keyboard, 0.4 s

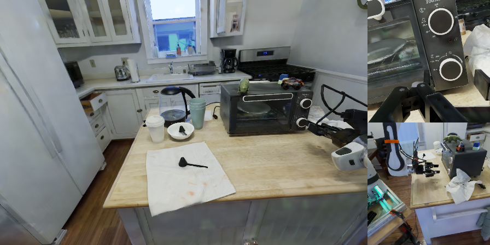R 513 317 523, 1 10 99, 98 21 -3, 60. Camera 417, -3 46 89, 100 7 0

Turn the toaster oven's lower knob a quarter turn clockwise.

> d1 f6 w7 k1 q1 l5 x1
